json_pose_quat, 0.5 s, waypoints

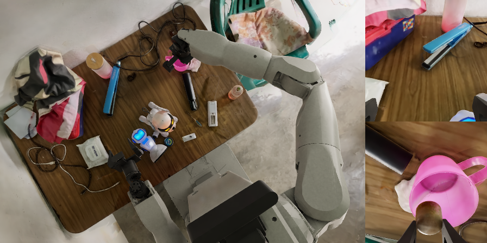R 631 -198 143, -1 -1 -100, 96 26 -1, 24. L 436 238 167, 91 -1 -41, 0 -100 3, 90. Camera 306 6 1314, 7 -4 -100, -52 -85 0
{"right": {"position": [0.631, -0.198, 0.143], "rotation": [0.003, -0.607, -0.795, 0.006], "gripper": 0.024}, "left": {"position": [0.436, 0.238, 0.167], "rotation": [0.011, 0.840, 0.008, 0.543], "gripper": 0.090}}

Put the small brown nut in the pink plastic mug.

{"right": {"position": [0.649, -0.199, 0.140], "rotation": [0.005, -0.606, -0.795, 0.001], "gripper": 0.000}, "left": {"gripper": 0.089}}
